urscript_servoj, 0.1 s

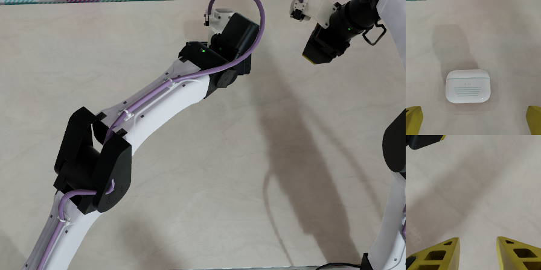R joints 1 125 124 -76 -20 -57, 468 -240 158, 20 35 -92, 87 -49 1, 30. L joints -42 142 126 -35 -29 -29, 514 -52 94, 73 -1 -68, -3 -100 -1, 84. Camera -10 -6 795, 42 -1 -91, -4 -100 -1
servoj([0.0204, 2.1791, 2.1558, -1.3209, -0.3457, -0.9925]) # right
rq_move(174) # right
servoj([-0.7405, 2.4738, 2.2005, -0.6057, -0.5024, -0.5082]) # left
rq_move(24) # left

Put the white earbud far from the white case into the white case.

rq_move(175) # right
servoj([-0.7461, 2.4343, 2.1887, -0.6648, -0.5302, -0.5439]) # left
rq_move(20) # left
